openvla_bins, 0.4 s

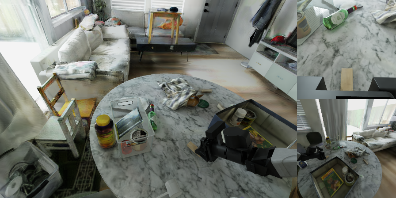R 226 233 643, -56 0 83, 77 -36 52, 22. Camera 604, 6 -78 -63

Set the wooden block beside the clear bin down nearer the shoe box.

135 140 136 125 131 127 55
